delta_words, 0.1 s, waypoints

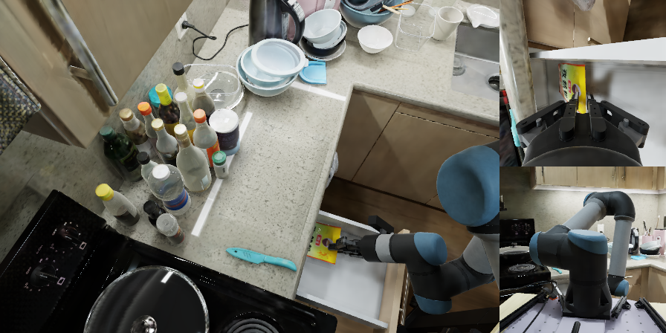R 256 993 236, -62 77 18, 74 64 -20, 15. Camera 901, -1 88 47, 100 1 0

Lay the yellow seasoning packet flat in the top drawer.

R right 3 down 11 near 3 tipnear 1 tipright 1 close 15
